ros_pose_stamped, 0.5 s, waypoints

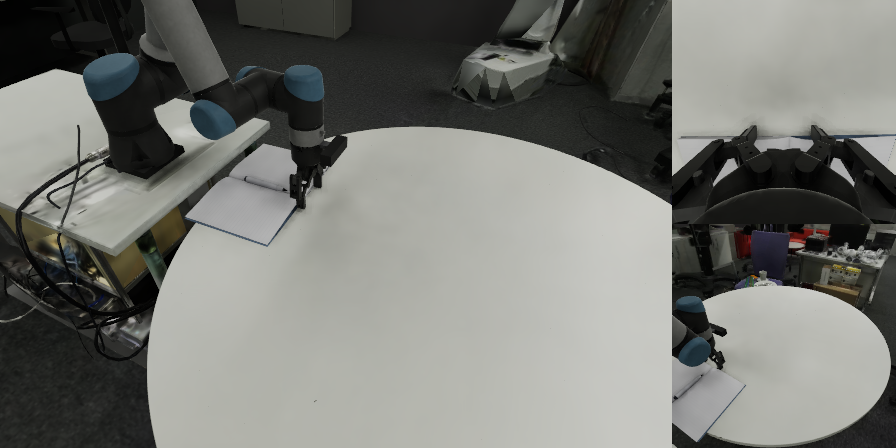R 429 89 10, 0 -1 -100, 2 -100 1, 84. Camera 796 -550 594, -31 67 -68, 91 42 0
pose: {position: {x: 0.4295, y: 0.0888, z: 0.0102}, orientation: {x: 1.000, y: 0.011, z: -0.002, w: 0.006}}
gripper: {position: 0.0844}

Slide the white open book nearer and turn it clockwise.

pose: {position: {x: 0.4286, y: 0.0866, z: 0.0141}, orientation: {x: 1.000, y: 0.010, z: 0.001, w: 0.006}}
gripper: {position: 0.0845}
